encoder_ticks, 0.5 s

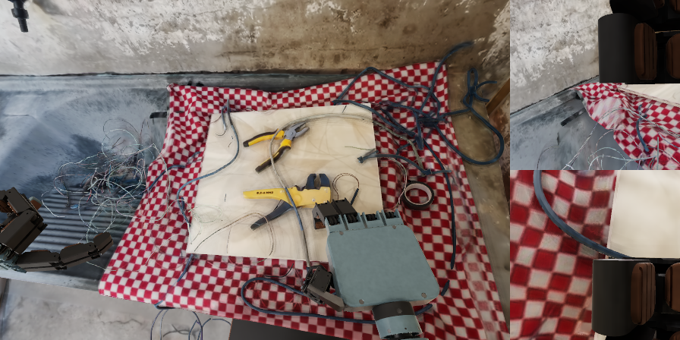R joints -22 109 -28 -90 -5 97 115, 356 -42 131, -20 16 -97, -96 16 23, 79, tips -76 -63 116, -94 -151 119, -73 -170 115, -14 -81 61, 5 -92 53. L joints -93 -51 -126 80 -104 -131 -16, 362 428 205, 93 2 -35, 2 -100 -2, 147, tips -81 47 121, -118 210 87, -92 222 82, -12 82 61, 8 92 52. Camera 292 -9 604, 39 21 -90, 16 -97 -16
1793,3286,1729,1021,1993,3153,3357,79,-76,-63,116,-94,-151,119,-73,-170,115,-14,-81,61,5,-92,53,989,1469,612,2956,867,558,1865,147,-81,47,121,-118,210,87,-92,222,82,-12,82,61,8,92,52

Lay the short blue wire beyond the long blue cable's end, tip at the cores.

1786,3261,1738,997,1975,3156,3342,80,-75,-64,115,-93,-150,119,-73,-170,114,-14,-82,62,5,-92,53,989,1469,612,2956,867,558,1865,147,-81,47,121,-118,210,87,-92,222,82,-12,82,61,8,92,53
